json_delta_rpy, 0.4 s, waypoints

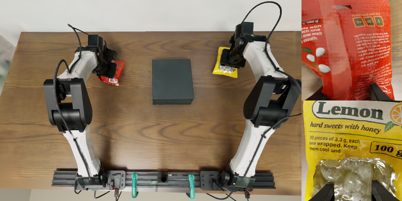R 517 -319 62, 26 -9 -96, -25 -97 3, 35. L 481 248 33, 22 -11 -97, -23 -97 6, 32. Camera 68 35 794, 34 2 -94, 1 -100 -2

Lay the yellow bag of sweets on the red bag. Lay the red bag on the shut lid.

{"right": {"position": {"x": 10.6, "y": 6.0, "z": 73.9}, "rotation": {"roll": -0.5, "pitch": -6.9, "yaw": 8.7}, "grip": 0.27}, "left": {"position": {"x": 13.6, "y": -19.6, "z": 90.7}, "rotation": {"roll": 1.4, "pitch": -9.6, "yaw": -7.3}, "grip": 0.24}}
